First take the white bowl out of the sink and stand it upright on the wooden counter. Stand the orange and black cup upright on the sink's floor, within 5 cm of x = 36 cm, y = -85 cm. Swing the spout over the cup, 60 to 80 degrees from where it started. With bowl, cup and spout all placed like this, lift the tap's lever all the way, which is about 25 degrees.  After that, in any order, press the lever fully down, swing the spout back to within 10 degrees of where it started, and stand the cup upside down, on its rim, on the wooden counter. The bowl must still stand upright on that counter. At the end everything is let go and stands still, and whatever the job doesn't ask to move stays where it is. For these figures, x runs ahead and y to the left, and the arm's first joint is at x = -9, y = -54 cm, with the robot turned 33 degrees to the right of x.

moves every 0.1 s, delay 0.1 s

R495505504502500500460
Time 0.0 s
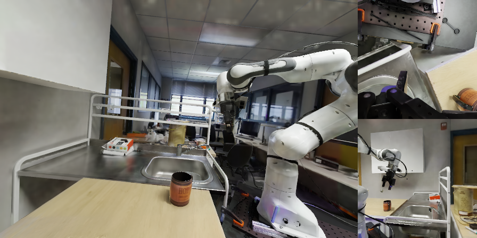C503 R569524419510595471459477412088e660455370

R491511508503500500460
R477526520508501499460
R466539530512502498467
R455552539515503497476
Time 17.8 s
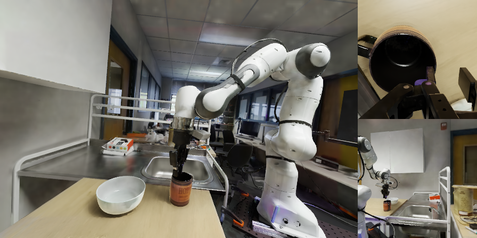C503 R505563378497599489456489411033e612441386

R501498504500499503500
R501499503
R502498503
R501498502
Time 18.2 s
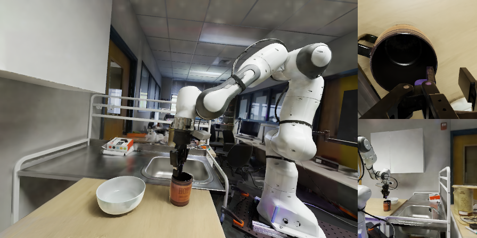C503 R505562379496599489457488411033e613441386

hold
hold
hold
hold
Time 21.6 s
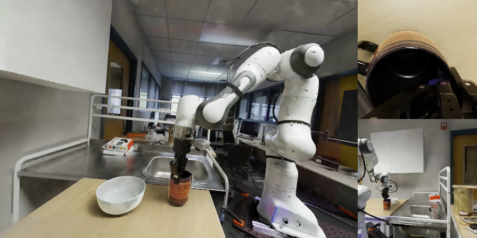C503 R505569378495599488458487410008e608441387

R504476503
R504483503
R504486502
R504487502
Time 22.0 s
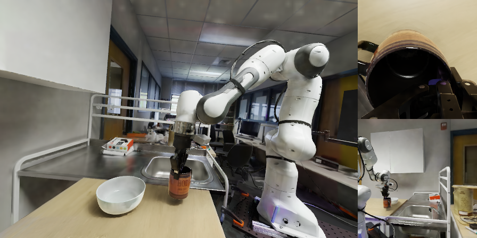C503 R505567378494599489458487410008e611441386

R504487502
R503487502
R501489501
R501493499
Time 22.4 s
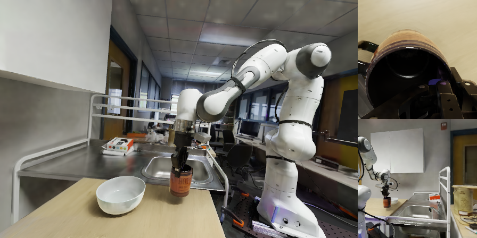C503 R506564379495599489458488410008e612441386

R500498498
R500502498
R500503498
R500503498
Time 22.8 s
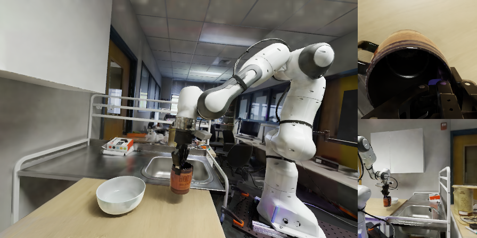C503 R506562379495599489458488410008e614441385

R500503498
R500503498
R500503499
R500503500
R499503500
R499502500
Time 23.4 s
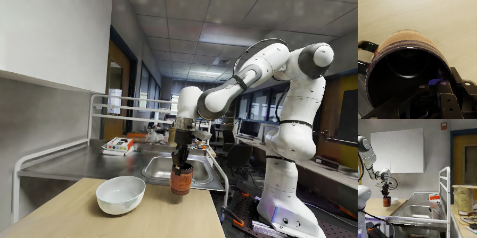C503 R506563379495599489458488410008e614441386

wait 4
R498499500
R498499500
R499499508500498501491
R499499516500497501491
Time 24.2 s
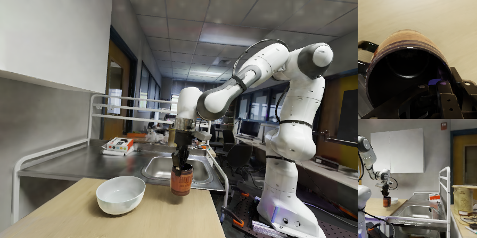C503 R506563379496599488458488410008e613441386

R500500537500492500491
R502500556500489500491
R504501573500485499491
R507501584501483498491
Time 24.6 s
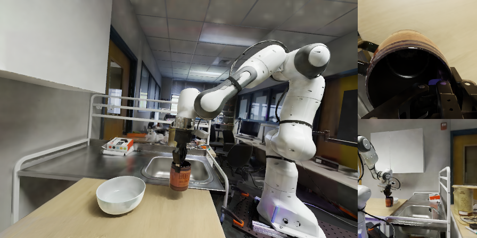C503 R506563391494599487467486407008e612441388

R508501588501481497491
R507500588501480496491
R505500587501480496491
R504500587501480496491
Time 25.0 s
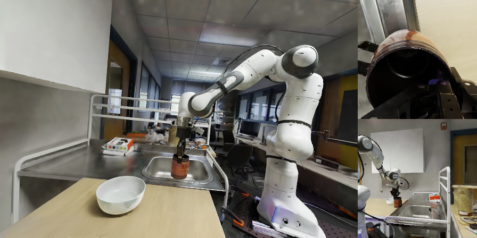C503 R508563414496599487482486403008e610441392

R504502586501479497491
R504503587501479497491
R504515583500479496491
R504526580500479496491
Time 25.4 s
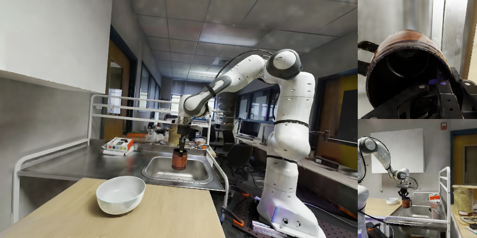C503 R509564442499599488504488401008e602443400

R503548560499481496491
R503567542498483496491
R500580524498486497491
R498586513498488499491
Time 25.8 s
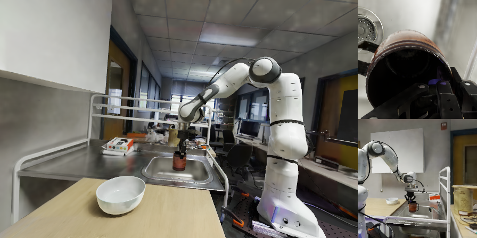C503 R512579457504599486520485403008e591448410

R496581507498492499491
R495574504498495500491
R493558503498497501491
R492546503
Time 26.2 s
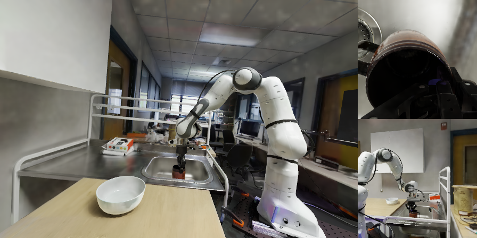C503 R513603458507599485527484405008e579456417

R492531503
R492521503
R493514502
R493510501
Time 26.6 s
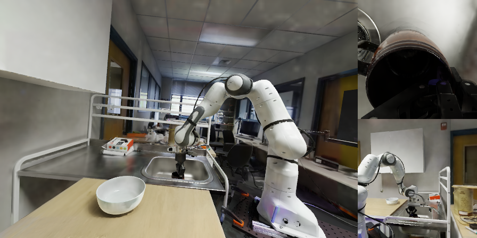C503 R513612459507599485528483405008e574461421

R494506501
R495505500
R496505500
R497505500
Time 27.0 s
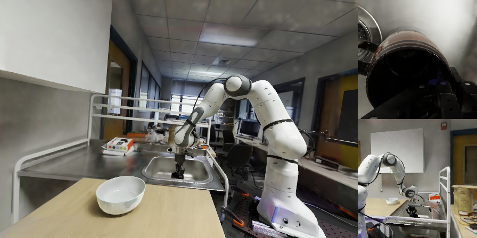C503 R512612459506599485528483405008e573462422

R497505500
R498505500
R499504499
R500504499
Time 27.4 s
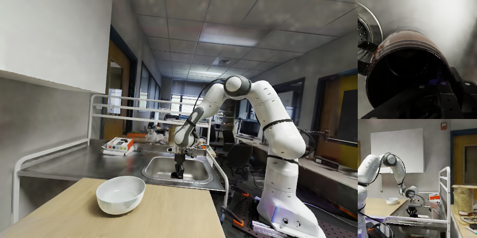C503 R511612459505599484528483405008e574462423

R501504499
R501504499
R500502499500500500521
R500501500500500500521
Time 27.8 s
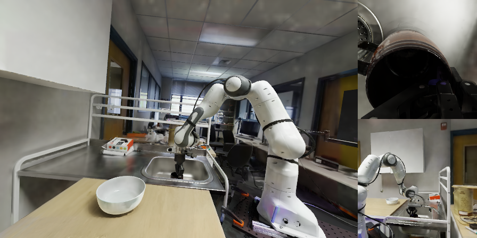C503 R511612459505599484528483405009e573462423

R500492500500500500521
R500482500500500500512
R502458502
R505436502500501500500
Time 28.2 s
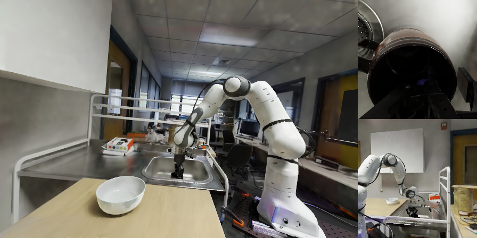C503 R510612460504599484528484405030e574462423

R517418509500505501525
R528408515501509502525
R540408523502513504522
R550412525503516505513
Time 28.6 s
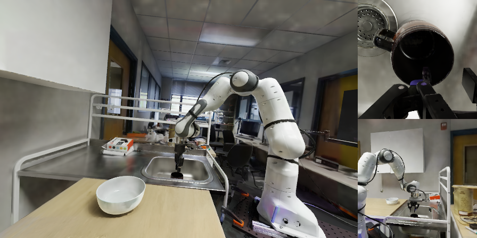C503 R509595466500599486525487404046e582455419

R555418524503517506500
R556422522502518506500
R557428523502519507500
R557432524502519507500
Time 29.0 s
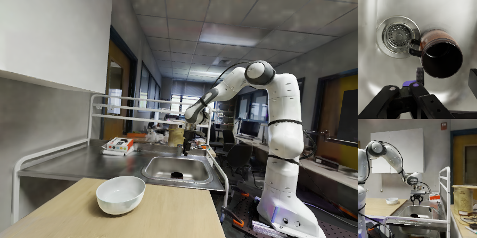C503 R520573479490599492512493401054e597446412

R560442529502519507500
R562450531501520507500
R564462535501519508500
R564471537501519508500
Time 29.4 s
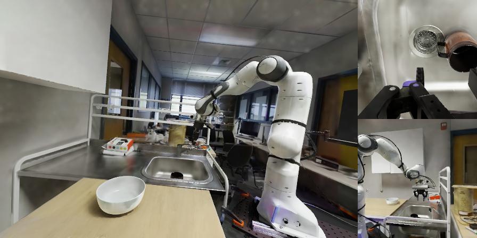C503 R537555496479598501491499400054e610442406

R564482540501517508500
R562489542501515508500
R554495540502513508500
R547499538502511507500
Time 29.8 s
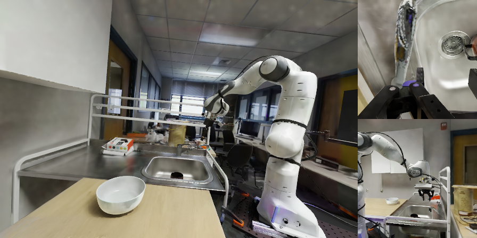C503 R555551512472596507474500403054e614442406

R533501528501508505500
R522501520501506503500
R510500510500503502500
R503499503
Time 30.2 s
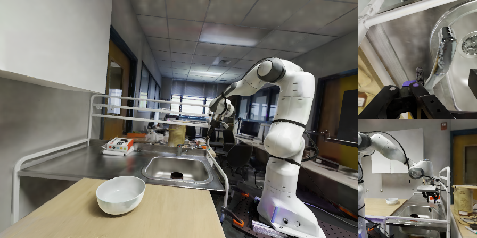C503 R564551519469594511468500405054e615442408

R500498499
R500498498
R501497497
R501498497
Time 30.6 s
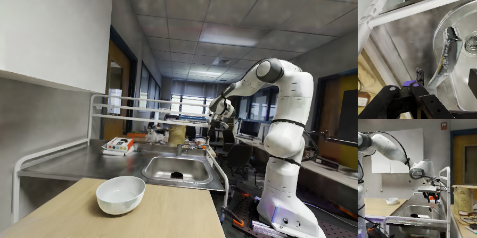C503 R564552521468594511467500406054e615443409

R501498496
R500498496
R499498495
R498498495
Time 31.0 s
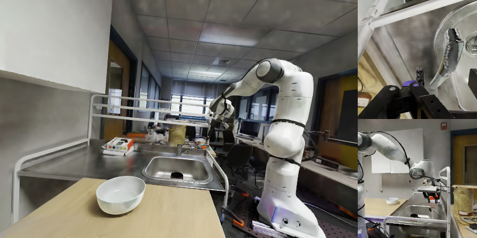C503 R565552521468594512467500406054e615443409

R499498495
R500498496
R501498496
R501499496
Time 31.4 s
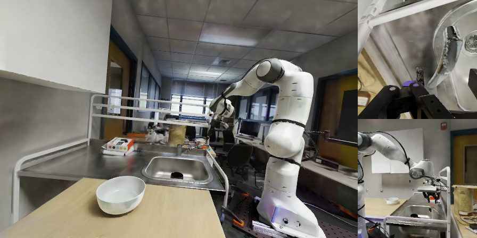C503 R564551520468594511467500406054e615442408

R501500497
R500501498
R500501498
hold
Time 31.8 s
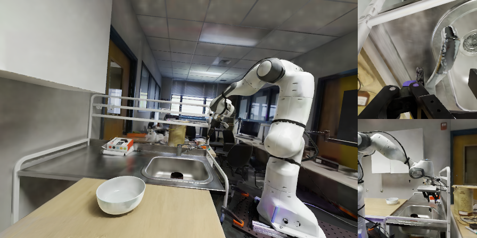C503 R565551520468594511467499406054e615442408

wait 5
R498506497500503500500
R495512494500505500500
R489527496500505500500
R484540500501505500500
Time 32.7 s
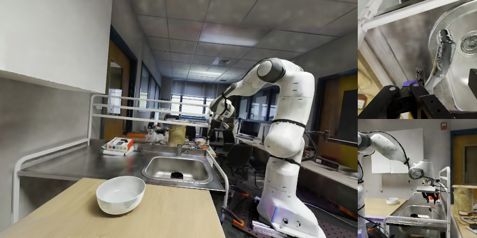C503 R564553517467594510466498406054e615443408

R484544505502504499500
R486544510502503498500
R491536513502502498500
R494527514503501499500
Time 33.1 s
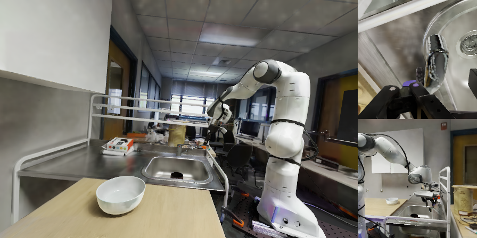C503 R560563516467594510463497407054e611443411

R496519514503500499500
R497513514503500499500
R497509513503500499460
R497507513503500499460
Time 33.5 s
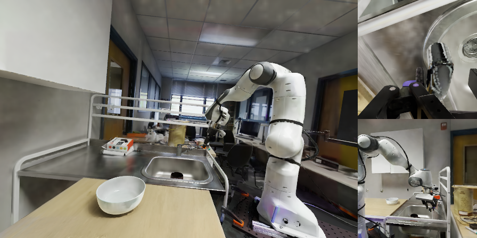C503 R559567516468594510462497407053e609444414

R497506513503500499460
R497506512502500499460
R497506510502500499467
R497506509501500499474
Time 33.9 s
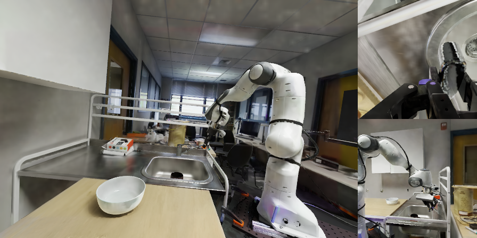C503 R559567517468594512462499408026e608445414

R497506509501500499474
R497506509501500499474
R497506509
R497506509
R497506509
R497506509
R495506505501502499490
R493506501501504499490
R487506490501511499490
R481506479501518499490
R469506463501527499490
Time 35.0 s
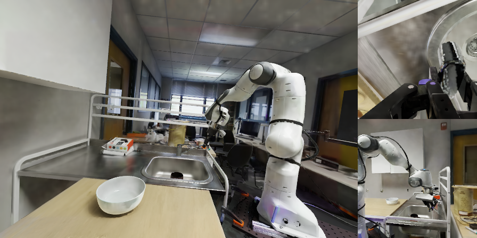C503 R559567517469594514457499410026e609444412

R462506453500531499490
R463506458501527500490
R460506462501526500490
R463506471501521501490
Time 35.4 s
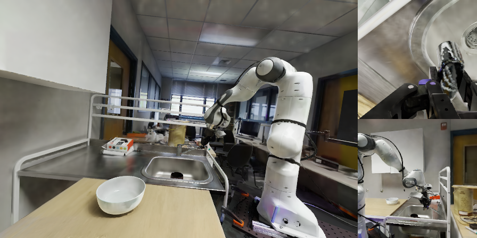C503 R552567505475595521435499424026e612442407

R460506472501523500490
R463506476502520501490
R458506476502523501490
R461506481503520501490
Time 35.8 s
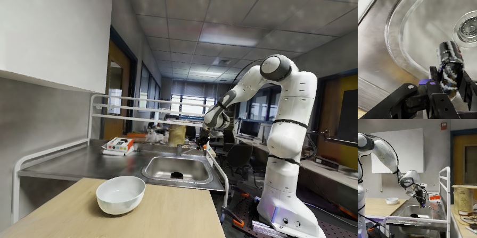C503 R543567497480595525421499439026e612442404

R456506481502523501490
R462505486502519501490
R454505487501524501490
R463505493501519500490
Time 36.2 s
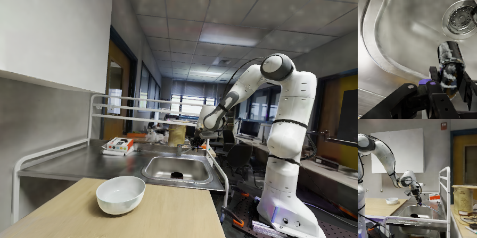C503 R534568491484594530411499455026e610442403

R453505491500525499490
R448505493500527499490
R442505495500531499490
R446505499501528499490
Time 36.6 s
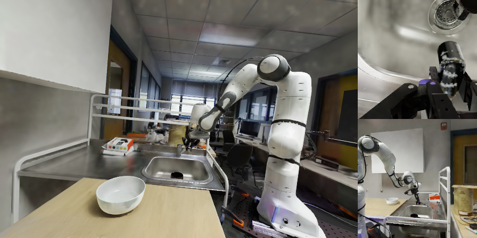C503 R522568486491594532403499476026e604443405

R452505503501525499490
R464505505501519499490
R473505507501514498490
R483505507502508498490
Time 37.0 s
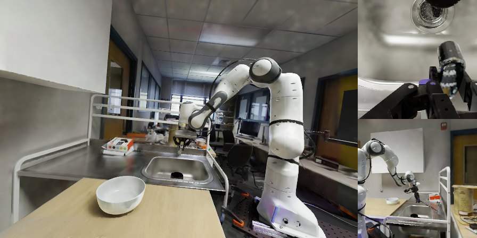C503 R510568484498595532400498499026e597446409

R490505507502505498490
R495505507502503498490
R496505507
R497505507
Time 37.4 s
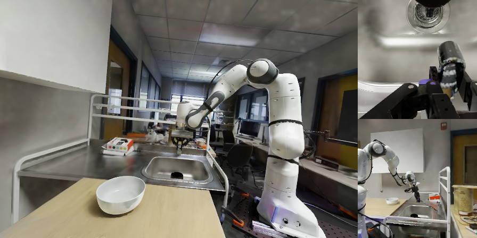C503 R507568484500595532400498504026e594447410

R497505507
R497505507
R497505507
R499503504501501499520
R500501500500500500520
R500492497500500500520
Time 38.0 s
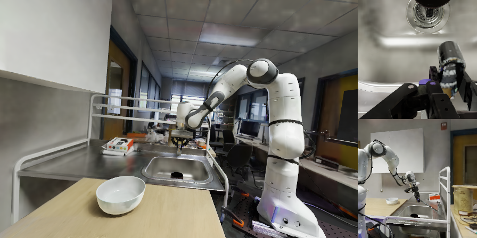C503 R507568484500595532400498504033e594447410

R500483494500500500513
R505466499502493498500
R512451505504486495500
R523459525508474491500
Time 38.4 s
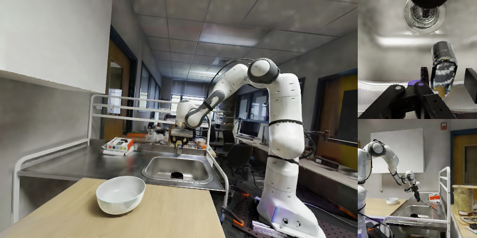C503 R506565484498594533400498500046e595446409

R532472543510465488500
R540489558512458485500
R542501565513455485500
R540506565514453485500
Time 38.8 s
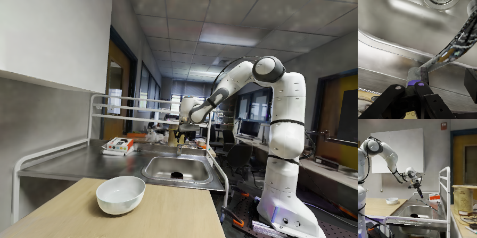C503 R512556495495591540406510466046e600445408

R536508563514452486500
R532508561514452486500
R530508561513452486500
R526507555512457487500
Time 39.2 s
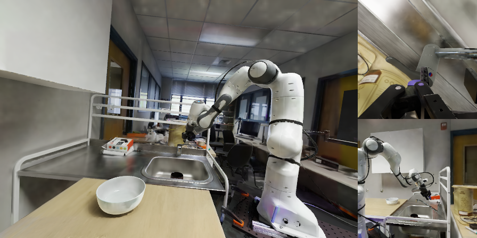C503 R523557517484586548439530427046e602446414

R522507549511461488500
R515505537508471491500
R508503527506479494500
R500500516504487497500
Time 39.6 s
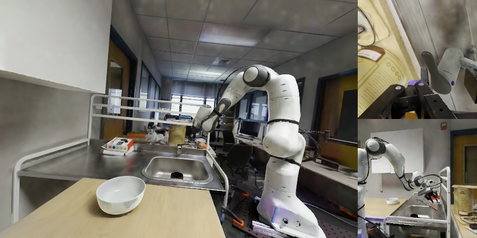C503 R530559528478584549466541415046e602447419

R497499509503493499500
R496498506502496500500
R497498505
R498498505
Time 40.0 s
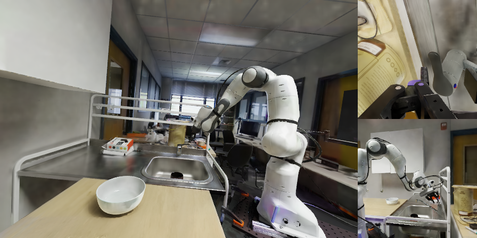C503 R530560530476584549474543414046e602448421

R499498505
R500499505
R500500503
hold
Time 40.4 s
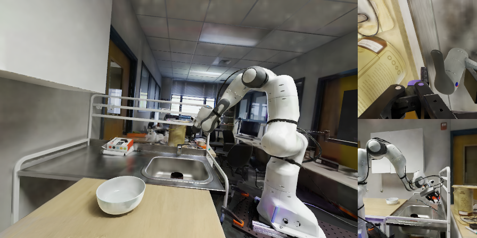C503 R530559531475583550474544414046e602448422

hold
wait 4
R499506504
R497512508
R493524516
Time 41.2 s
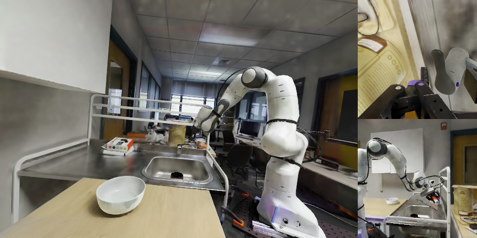C503 R529560531475583549475544414046e601450424

R490535523500499500500
R490536524
R490533522
R491524518
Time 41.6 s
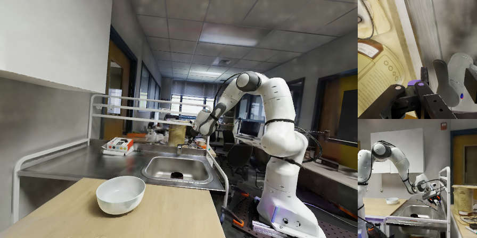C503 R528568536474584548474542413046e598453429

R492515514
R494508510
R495505507
R497502504501499499460
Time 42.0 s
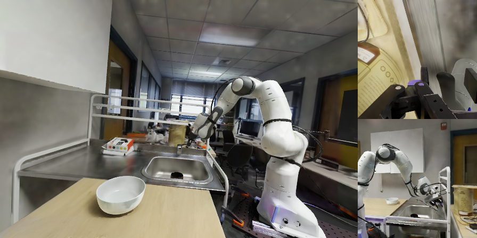C503 R526574540474584548475542413046e595457434

R498501502501499499460
R499500501501499499460
R499499501501499499466
R499499501501499499476
